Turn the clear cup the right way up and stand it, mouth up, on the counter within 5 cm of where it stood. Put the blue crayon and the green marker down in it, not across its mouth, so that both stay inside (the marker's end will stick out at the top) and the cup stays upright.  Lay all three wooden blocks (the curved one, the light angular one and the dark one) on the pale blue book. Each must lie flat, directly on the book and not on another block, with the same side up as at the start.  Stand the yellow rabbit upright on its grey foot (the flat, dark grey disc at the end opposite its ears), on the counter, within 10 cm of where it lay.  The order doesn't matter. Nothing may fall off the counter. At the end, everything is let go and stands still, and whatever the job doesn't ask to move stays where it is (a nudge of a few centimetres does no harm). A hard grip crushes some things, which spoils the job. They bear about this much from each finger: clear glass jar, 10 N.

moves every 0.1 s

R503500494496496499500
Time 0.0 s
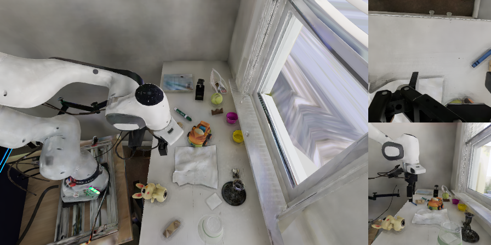C550 R481663359503598522495478597088e366562330

R507499488492492498500
R514498475483483497500
R522497465476476496500
R529496457471470498500
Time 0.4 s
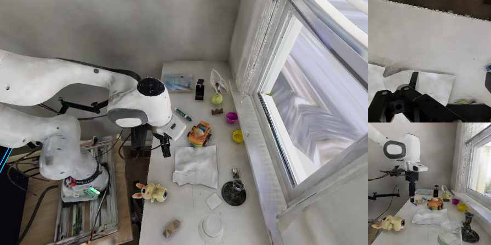C550 R484663352505600507478495597088e368562331

R533496452468468500500
R535496448466466503500
R535495447465466506500
R535494447465467510500
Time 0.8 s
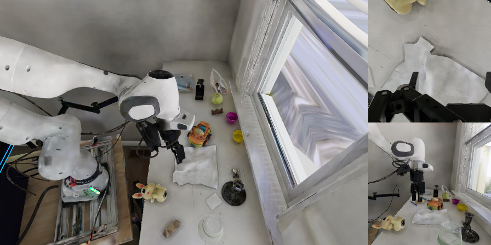C550 R493663338508596475448526581088e376559336

R535493447465468512500
R535493447465469515500
R535493448464470518500
R535492448464472520500
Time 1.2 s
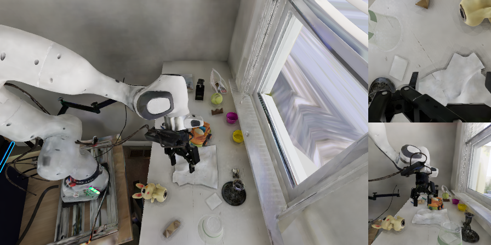C550 R500662325510585448425541552088e386558339

R536492449464474522500
R537492450464477524500
R537492450464479526500
R538492452465481527500
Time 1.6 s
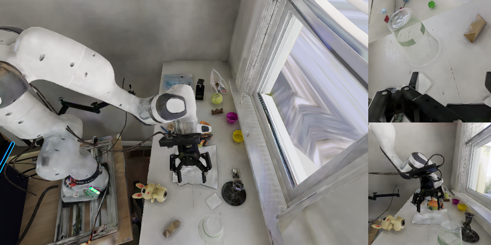C550 R510660309511559420406533511088e402559343

R538492453466484528500
R534493459470488526500
R531494465474491523500
R525494474481494517500
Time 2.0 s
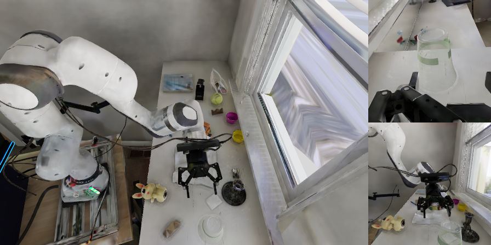C550 R517659297512535407401509491088e416562345

R520494481486496512500
R514493488491498507500
R510492493495499504500
R507492495497499502500
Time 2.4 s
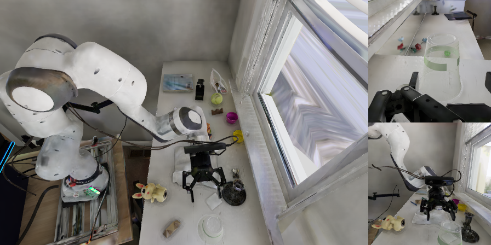C550 R520659294511528405401501488088e422564345

R506492496497499502500
R505492496
R505493496
R504495497
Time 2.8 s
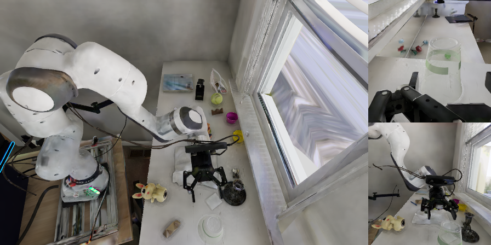C550 R521658294512526404401500488088e422564345

R503497498
R502499499
hold
hold
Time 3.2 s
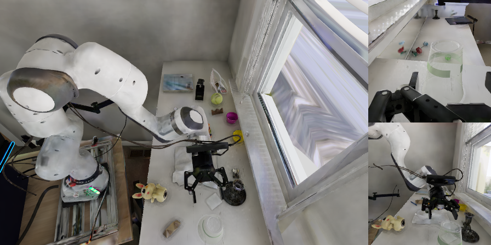C550 R522657293512526404401499488088e422564345

hold
hold
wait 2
R501501490
R502503480
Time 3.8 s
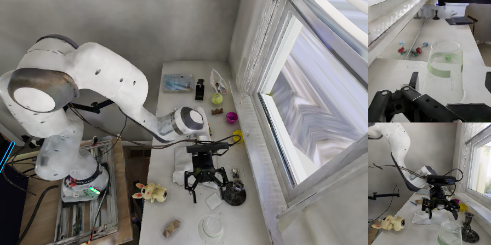C550 R522657292512525404401499488088e423564345

R504504467
R505506459
R506507458
R506506460
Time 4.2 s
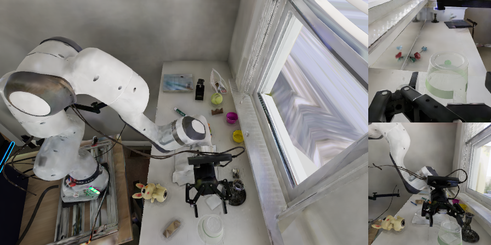C550 R523657281511524403401499489088e424565342

R506505470503499499478
R506505478503499499478
R505505488503499500481
R504505495502499500490
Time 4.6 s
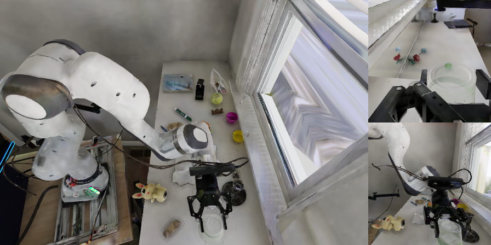C550 R524657274510524404401500489066e425565341

R504506499
R503508500
R503509500
R503510500
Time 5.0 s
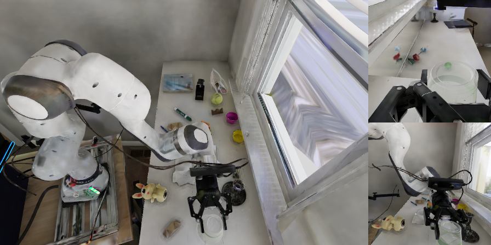C550 R524658274510524404401499489066e425565341

R503509500
R503509500
R503508500502499498500
R503508500502499498500
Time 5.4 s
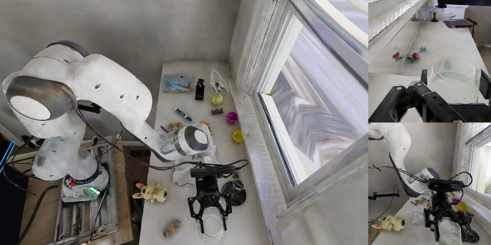C550 R524660274510524404401498489066e426566341

R503507500502499498500
R503507500502499498500
R503506500502499497500
R503505500502499497500
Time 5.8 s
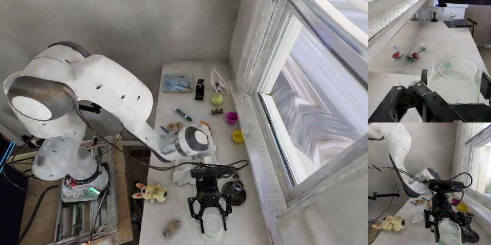C550 R524660274510524404401497489066e427566340

R503505500502499497500
R502505500502499497500
R502504500502499498500
R501504500
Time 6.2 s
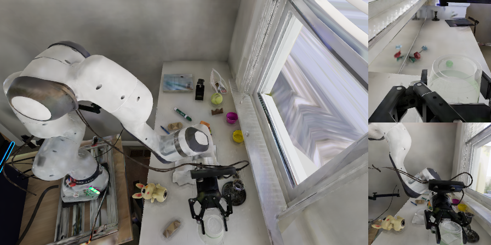C550 R525661273511525404401499488066e427566340

R500504502
R499504502
R499503502
R499503502
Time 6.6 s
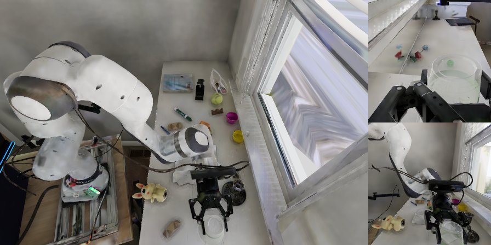C550 R525661273511525404401500488066e427566340

R498503502
R498503502
R498503502
R498503502
R498493502
R498483503502500500500
R496479504509500502500
R494475505514501504500
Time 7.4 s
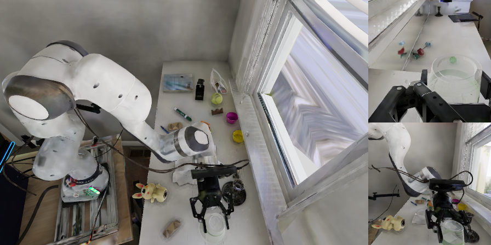C550 R526661275513530406401501487066e425565340

R490475506525501507500
R488475506532500509500
R488477506539499510500
R489479506542498511500
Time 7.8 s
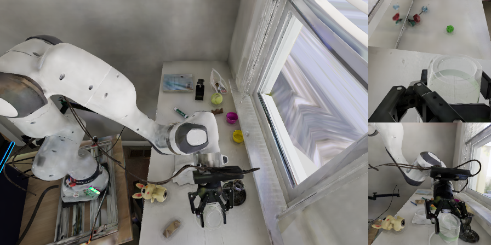C550 R523659279508562422401497487066e415561339

R490482507544497511500
R492486508544496510500
R494489510545495510500
R496492511545493509500
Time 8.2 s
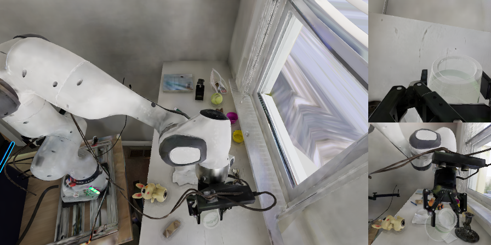C550 R520658283502591459401495484066e409560336

R495495513545493509500
R496498515546492509500
R498506518545492508500
R500512519544491507500
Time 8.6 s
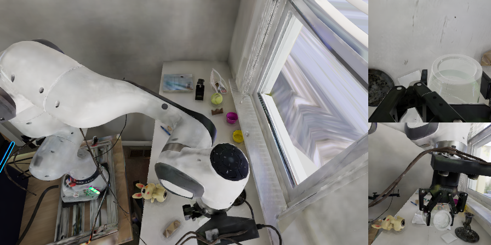C550 R516659287495600503402496480066e414561333

R501524520539491506500
R502532520535491504500
R503532518527492503500
R504528515520492501500
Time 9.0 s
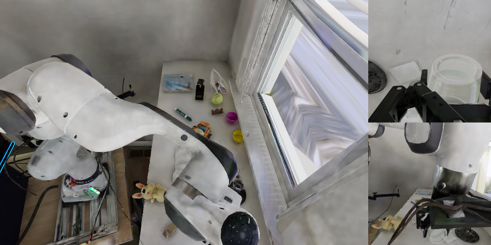C550 R514671291489594532403497477066e425566328

R505517512514493500500
R505507511511494499500
R505499510509494498500
R505495509508494498500
